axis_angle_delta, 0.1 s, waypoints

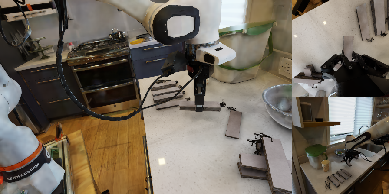R 568 -178 49, -1 2 -100, 71 71 0, 35. Camera 241 -516 369, 33 80 -49, 87 -46 -17

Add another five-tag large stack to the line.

position: -3.1 3.2 1.5; rotation: -0.12 -0.10 0.99 9.3; gripper: 0.0
